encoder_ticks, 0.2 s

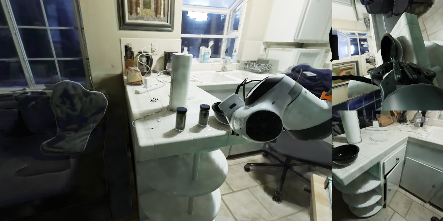R joints 0 -3 19 -151 -83 112 55, 460 -72 370, 40 -84 -37, -16 34 -93, 4. Camera 299 581 657, 57 -72 -40, -78 -63 2
2043,2012,2263,328,1102,3323,2673,4

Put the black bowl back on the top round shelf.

2044,1957,2261,307,1124,3336,2635,0
